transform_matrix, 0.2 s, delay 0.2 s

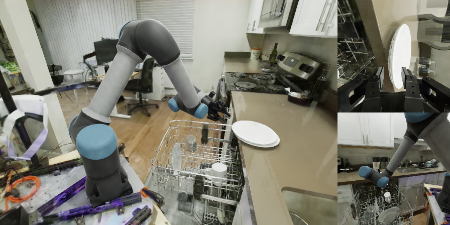R 620 -47 53, 25 -87 -43, 13 -41 90, 32. Camera -66 -488 463, 52 73 -44, 81 -59 0
matrix: 0.960 0.127 0.250 0.620 0.280 -0.407 -0.869 -0.047 -0.009 0.905 -0.426 0.053; gripper: 0.032

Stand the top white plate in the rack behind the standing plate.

matrix: 0.980 0.086 0.178 0.638 0.197 -0.413 -0.889 -0.070 -0.003 0.907 -0.422 0.035
